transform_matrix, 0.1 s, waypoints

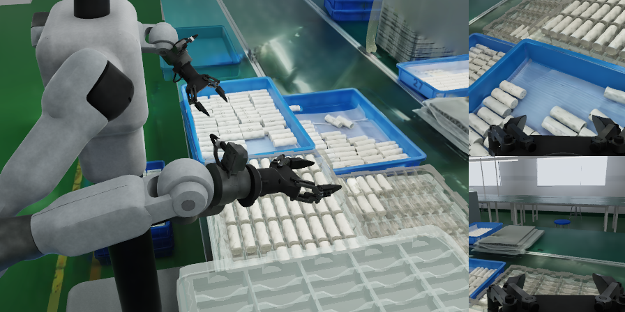R 418 -334 380, 94 25 -23, 26 -97 0, 89. L 314 297 210, 55 -53 -65, -79 -58 -19, 89. Camera 85 -1005 926, 18 80 -57, 98 -21 0
right matrix: 0.224 0.259 0.940 0.418 0.065 -0.966 0.251 -0.334 0.973 0.005 -0.233 0.380; gripper: 0.089
left matrix: 0.279 -0.790 0.545 0.314 -0.618 -0.583 -0.528 0.297 0.735 -0.190 -0.651 0.210; gripper: 0.089

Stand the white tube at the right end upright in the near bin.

left matrix: 0.073 -0.919 0.387 0.324 -0.742 -0.310 -0.595 0.284 0.666 -0.243 -0.705 0.204
